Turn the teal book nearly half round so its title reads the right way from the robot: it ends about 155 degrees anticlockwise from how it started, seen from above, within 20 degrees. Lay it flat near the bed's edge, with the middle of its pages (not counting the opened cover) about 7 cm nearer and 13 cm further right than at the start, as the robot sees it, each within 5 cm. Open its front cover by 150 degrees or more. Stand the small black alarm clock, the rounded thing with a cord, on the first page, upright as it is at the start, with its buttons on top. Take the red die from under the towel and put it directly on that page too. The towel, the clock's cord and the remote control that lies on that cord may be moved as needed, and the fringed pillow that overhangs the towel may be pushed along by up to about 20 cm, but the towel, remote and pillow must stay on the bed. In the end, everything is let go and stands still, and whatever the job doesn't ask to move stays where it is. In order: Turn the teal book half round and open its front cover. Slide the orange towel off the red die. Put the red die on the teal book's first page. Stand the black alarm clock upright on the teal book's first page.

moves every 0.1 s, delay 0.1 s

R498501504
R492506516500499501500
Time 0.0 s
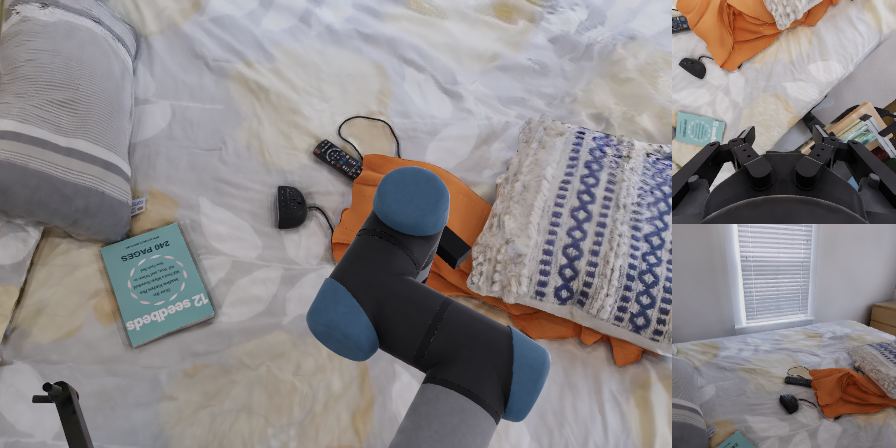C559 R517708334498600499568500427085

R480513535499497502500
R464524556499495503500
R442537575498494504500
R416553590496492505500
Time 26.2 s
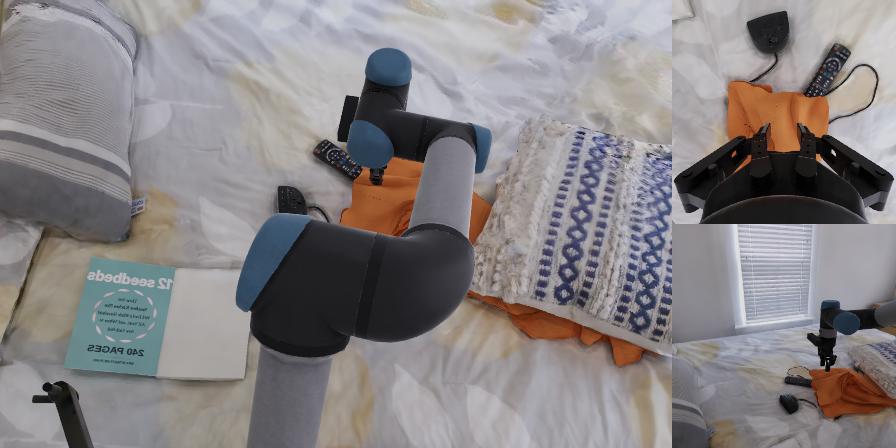C559 R519766436500600500516500599040

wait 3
R500506500500499500500
R501512500500498500500
R501517500500497500500
R502522500500496500500
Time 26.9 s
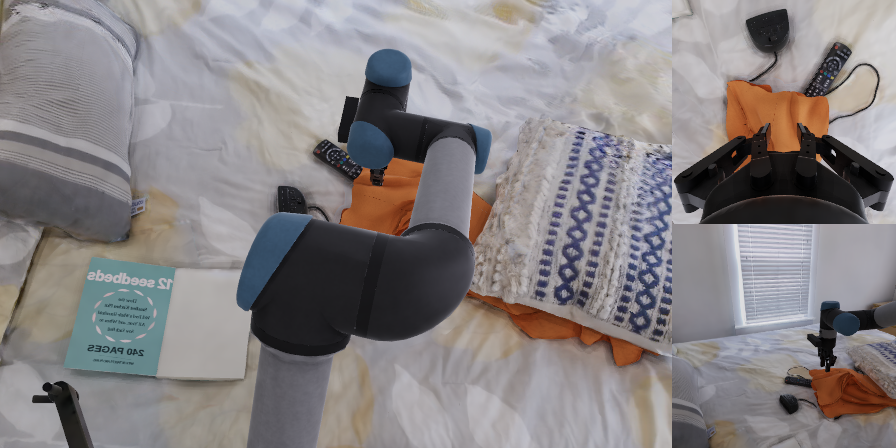C559 R520767436500600500516500599040

R502524500500496500500
R503525500500495500500
R503526500500495500500
R502522499500496500500
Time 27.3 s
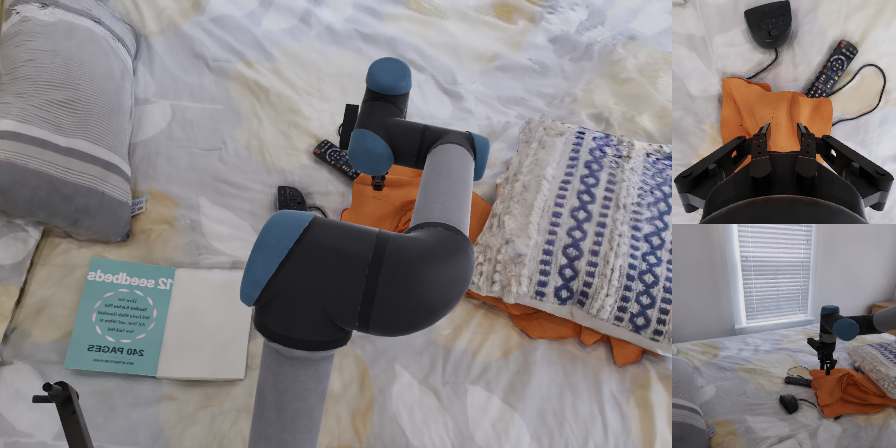C559 R520772437500600500513500599040

R502522499
R501521499
R500517499500499500460
R500512499500500500460
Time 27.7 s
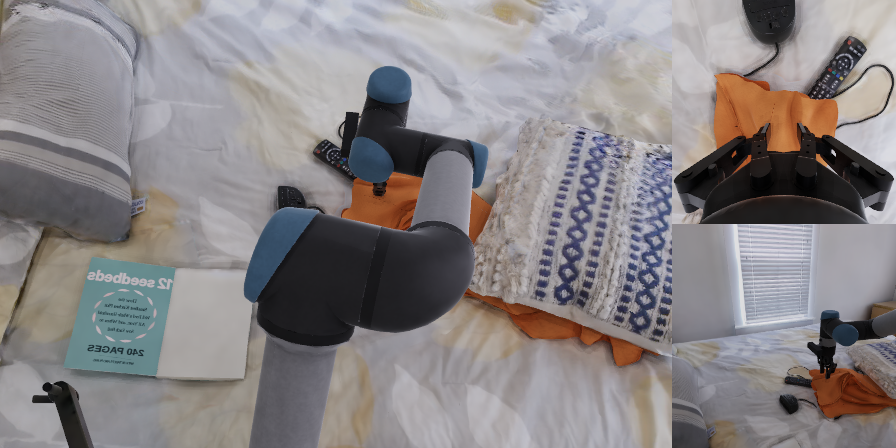C559 R521776437500600500510500599040

R500508499500500500460
R500504499
R500503499500500501473
R500502499500500501487
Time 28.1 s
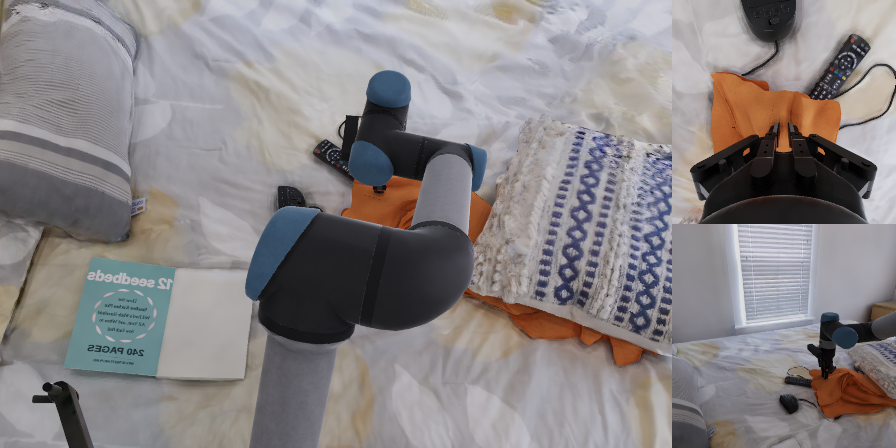C559 R521779437500600500510500600014

R500502499500500500490
R500501499500500500490
R499501499500500500490
hold
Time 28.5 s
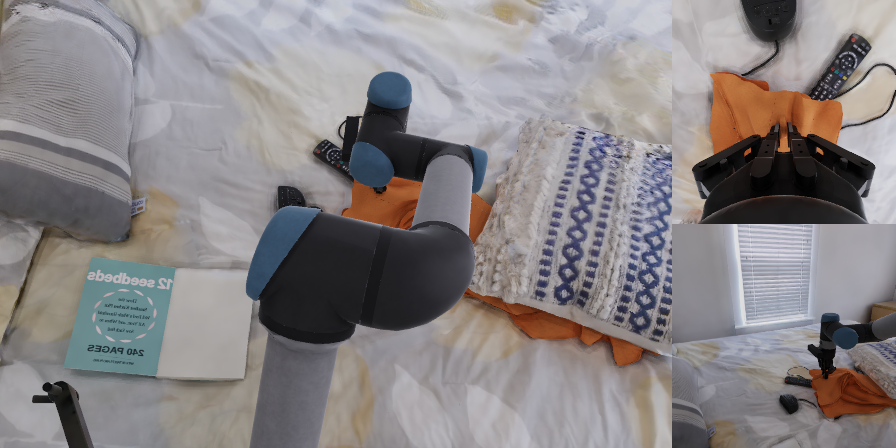C559 R521779437500600500510500599010

hold
hold
hold
R500494500
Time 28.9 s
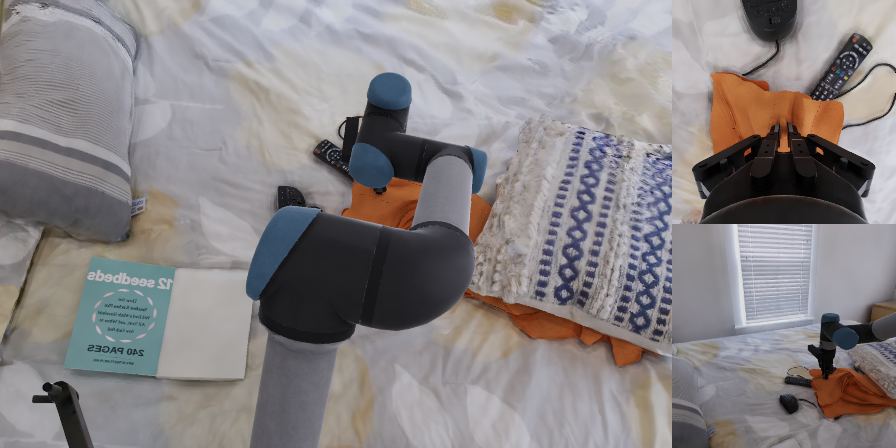C559 R521780436500600500510500599010

R500490500
R500484500
R500478501
R500474502
R500471502
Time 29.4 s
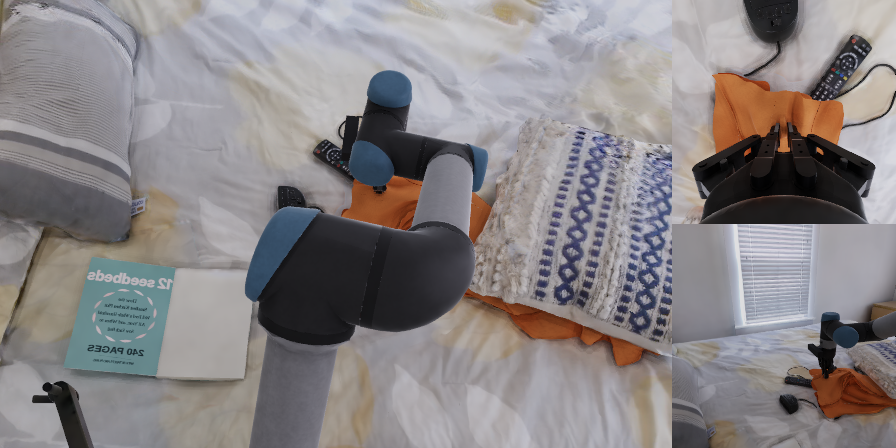C559 R521778436500600499510501599010

R500470502
R500469502
R500469502
R500474502
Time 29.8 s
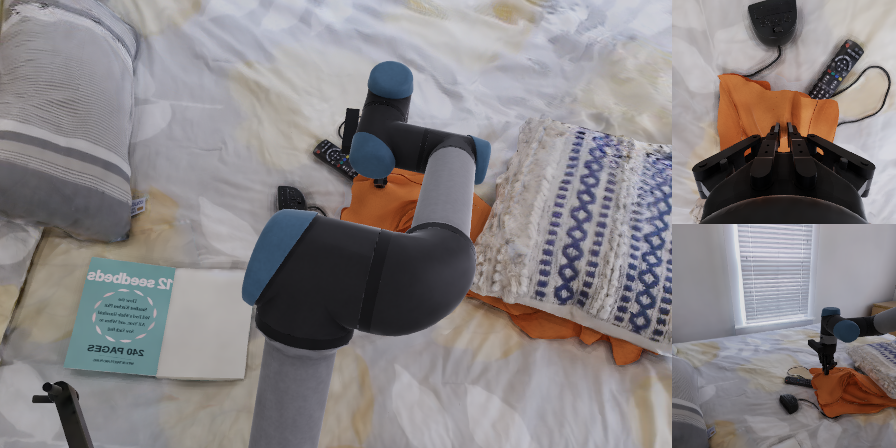C559 R521772436500600499510501599010

R501475502
R501475503
R501479503
R500483503
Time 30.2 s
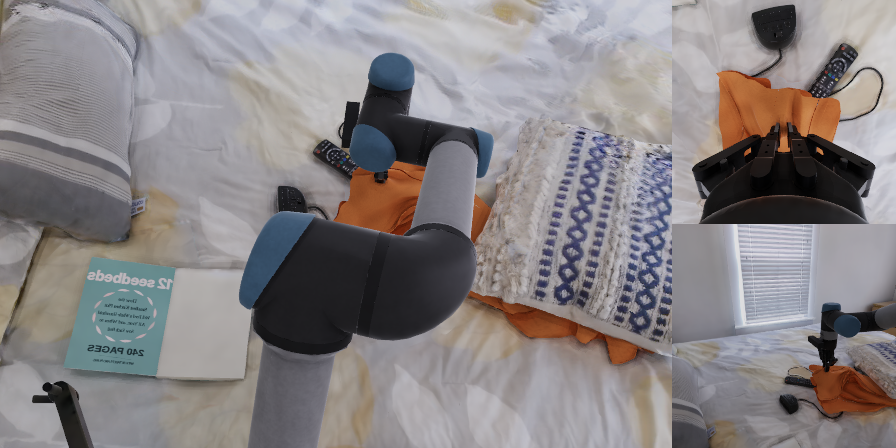C559 R521768436500600499510501599010

R500487503
R500490502
R500492502
R500495502
